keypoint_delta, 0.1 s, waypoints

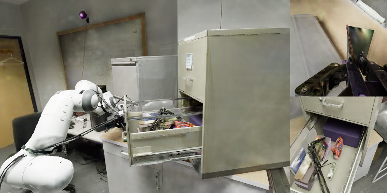R -199 556 1204, 37 93 5, -93 38 -4, 15. Camera 659, -1 23 97, 100 5 0

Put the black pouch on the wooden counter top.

R498502499536486500462515496
